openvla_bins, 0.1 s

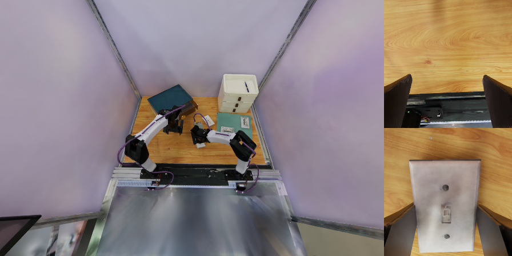R 61 104 1015, -12 4 99, 96 -23 13, 69. L -133 35 916, 2 28 96, 100 8 -5, 85. Camera 954, 0 -50 -86

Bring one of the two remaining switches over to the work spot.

128 128 128 128 128 128 175 128 128 128 128 128 128 255
